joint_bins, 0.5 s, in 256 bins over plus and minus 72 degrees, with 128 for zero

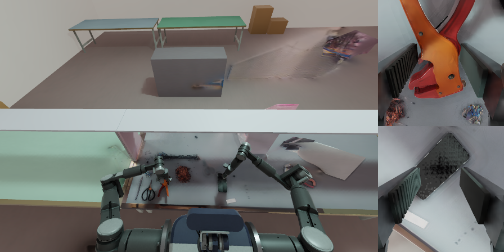R joints -30 69 36 -98 61 107 18, 452 -178 131, 10 10 -99, 69 -73 -1, 45. L joints -137 -60 165 -111 -56 96 105, 411 294 48, -7 2 -100, -1 100 2, 49. Camera -41 52 1238, 67 5 -74, 4 -100 -3

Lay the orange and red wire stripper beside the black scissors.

128 128 128 128 128 128 128 156 135 129 126 128 136 125 134 42
